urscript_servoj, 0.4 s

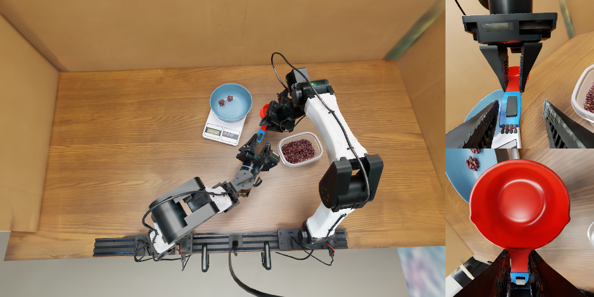R joints 7 109 96 -72 -30 31, 374 -119 175, 5 50 -86, -36 -80 -48, 18. L joints -59 113 39 73 -33 32, 318 -103 169, 90 -44 -1, -39 -77 -51, 50. Camera 31 26 908, 34 0 -94, -4 -100 -2
servoj([0.1290, 1.9031, 1.6688, -1.2487, -0.5282, 0.5425]) # right
rq_move(203) # right
servoj([-1.0294, 1.9641, 0.6852, 1.2812, -0.5703, 0.5502]) # left
rq_move(111) # left

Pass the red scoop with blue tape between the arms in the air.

rq_move(238) # right
servoj([-1.0199, 1.9688, 0.6890, 1.2848, -0.5842, 0.5485]) # left
rq_move(112) # left
